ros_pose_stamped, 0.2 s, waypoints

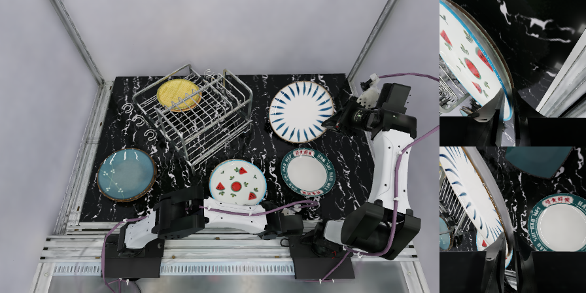R 316 -313 270, 68 33 -66, -13 -83 -55, 6. L 123 -72 42, 60 2 -80, -80 -12 -59, 8. Camera -169 11 963, 50 1 -86, 0 -100 -1
right_pose: {position: {x: 0.3160, y: -0.3135, z: 0.2701}, orientation: {x: -0.895, y: 0.165, z: -0.335, w: 0.245}}
right_gripper: {position: 0.0057}
left_pose: {position: {x: 0.1228, y: -0.0723, z: 0.0423}, orientation: {x: -0.710, y: 0.630, z: -0.230, w: 0.215}}
left_gripper: {position: 0.0083}

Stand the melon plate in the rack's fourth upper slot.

right_pose: {position: {x: 0.3390, y: -0.3266, z: 0.2894}, orientation: {x: -0.877, y: 0.154, z: -0.397, w: 0.220}}
right_gripper: {position: 0.0000}
left_pose: {position: {x: 0.1226, y: -0.0655, z: 0.0512}, orientation: {x: -0.683, y: 0.633, z: -0.250, w: 0.266}}
left_gripper: {position: 0.0000}
